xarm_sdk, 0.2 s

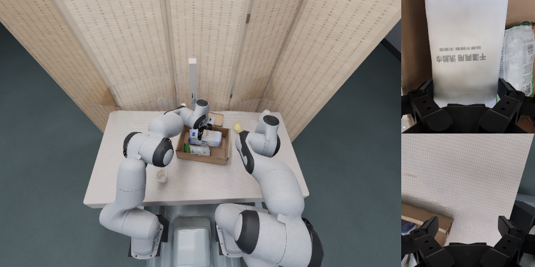R 351 -363 262, 0 0 -100, -98 -20 0, 85. L 598 -73 90, -4 1 -100, -98 20 4, 85. Camera -103 -47 1197, 54 -2 -84, -1 -100 1
right.set_servo_cartesian([351.4, -363.1, 261.9, 179.8, 0.0, -78.4])
right.set_gripper_position(849)
left.set_servo_cartesian([598.0, -72.9, 90.3, 177.8, 0.0, -101.3])
left.set_gripper_position(846)

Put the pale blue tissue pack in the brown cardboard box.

right.set_servo_cartesian([351.4, -363.2, 261.9, 179.8, 0.0, -78.4])
right.set_gripper_position(850)
left.set_servo_cartesian([588.7, -64.5, 138.8, 177.6, 0.4, -98.4])
left.set_gripper_position(850)
